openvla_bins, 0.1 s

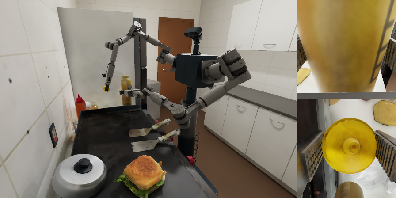R -329 -78 1130, -27 94 20, -28 -28 92, 52. L -180 -66 1178, -42 -14 89, 90 -15 40, 72. Camera 657, 0 -94 -34

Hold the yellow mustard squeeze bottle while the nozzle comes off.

110 160 144 131 138 134 132 128 128 128 128 128 128 197
